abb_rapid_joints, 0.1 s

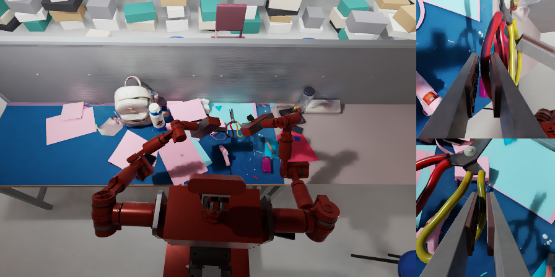R joints 154 -89 -96 -80 31 110 -15, 533 -161 208, 44 41 -79, 63 -78 -5, 7. L joints -134 -93 146 -90 -42 59 -75, 503 -56 200, 28 -79 -55, 1 -57 82, 10. Camera -156 29 1251, 50 0 -87, 4 -100 2
T_ROB_R: MoveAbsJ [154.4,-89.1,-96.1,-80.4,30.9,110.1,-14.6], vmax, fine, tool0;
T_ROB_R: g_MoveTo 6.9;
T_ROB_L: MoveAbsJ [-133.8,-93.5,145.7,-90.3,-41.6,59.0,-75.1], vmax, fine, tool0;
T_ROB_L: g_MoveTo 9.7;

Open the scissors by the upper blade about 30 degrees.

T_ROB_R: MoveAbsJ [154.4,-89.1,-96.1,-80.4,30.9,110.1,-14.5], vmax, fine, tool0;
T_ROB_R: g_MoveTo 0.0;
T_ROB_L: MoveAbsJ [-137.7,-92.5,141.9,-82.7,-56.0,59.2,-59.7], vmax, fine, tool0;
T_ROB_L: g_MoveTo 0.0;
